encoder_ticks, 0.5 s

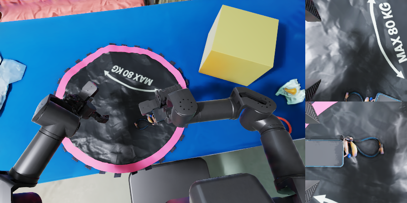R joints -71 -14 87 -101 11 76 82, 419 27 94, -1 2 -100, 98 20 0, 108. L joints -72 74 -72 -109 41 63 -44, 461 329 128, 18 -25 -95, -81 -59 0, 108. Camera 191 143 1004, 29 -8 -95, -16 -99 3
1238,1883,3041,902,2175,2912,2984,108,1234,2887,1231,813,2520,2764,1543,108

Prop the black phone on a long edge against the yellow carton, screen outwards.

1247,1899,3052,926,2180,2906,2970,96,1234,2887,1231,813,2520,2764,1543,107
